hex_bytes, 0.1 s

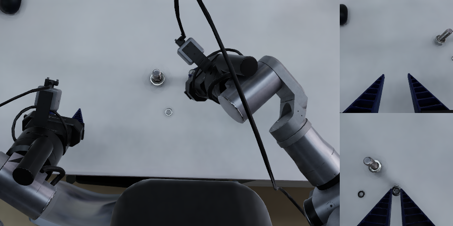R 56 1066 295, -39 84 37, 68 0 73, 18. L -226 1018 199, 14 75 65, 98 0 -20, 48. Camera 1137, 0 98 18, 100 0 0

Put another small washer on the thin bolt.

7F880180B800800800E3C800800800800800800875
